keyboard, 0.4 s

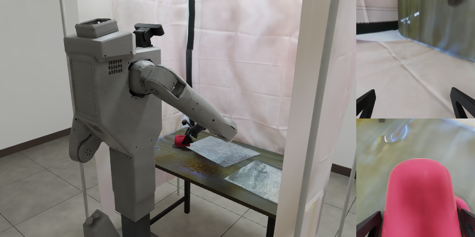R 41 838 1881, -70 70 11, 15 0 99, 89. L -186 663 1901, 52 60 61, -37 80 -47, 89. Camera 885, 0 34 94, 100 0 0

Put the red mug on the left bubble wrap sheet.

R> d2 r13 w1 x26 L> x1
